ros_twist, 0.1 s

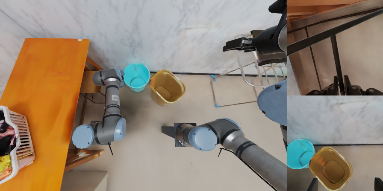R 371 -367 1166, 49 1 -87, -1 -100 -2, 87. L 591 481 214, -14 68 -72, -13 -73 -67, 14. Camera 67 1 1514, 27 0 -96, 2 -100 0

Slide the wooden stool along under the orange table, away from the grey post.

right_twist: {linear: {x: 0.000, y: 0.000, z: 0.000}, angular: {x: 0.00, y: 0.00, z: 0.00}}
right_gripper: {position: 0.087}
left_twist: {linear: {x: 0.011, y: -0.002, z: -0.004}, angular: {x: 0.00, y: 0.00, z: 0.00}}
left_gripper: {position: 0.000}
